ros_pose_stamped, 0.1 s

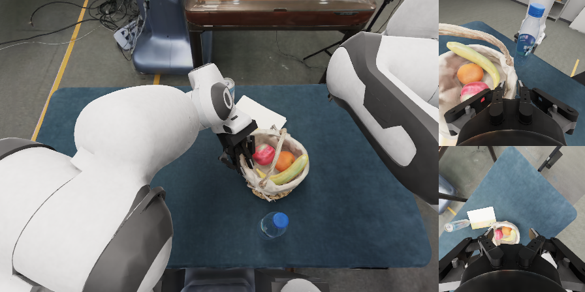R 462 -324 340, 9 -4 -100, -73 -68 -3, 85. L 387 -89 127, -55 -39 -74, -66 74 11, 30. Camera 131 -24 854, 41 2 -91, 1 -100 -2
right_pose: {position: {x: 0.4623, y: -0.3237, z: 0.3404}, orientation: {x: 0.916, y: -0.398, z: 0.048, w: 0.002}}
right_gripper: {position: 0.0848}
left_pose: {position: {x: 0.3867, y: -0.0894, z: 0.1270}, orientation: {x: 0.351, y: -0.864, z: 0.081, w: 0.353}}
left_gripper: {position: 0.0300}

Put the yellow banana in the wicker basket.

right_pose: {position: {x: 0.4624, y: -0.3239, z: 0.3404}, orientation: {x: 0.916, y: -0.398, z: 0.048, w: 0.002}}
left_pose: {position: {x: 0.3884, y: -0.0886, z: 0.1210}, orientation: {x: 0.352, y: -0.864, z: 0.079, w: 0.352}}
left_gripper: {position: 0.0553}
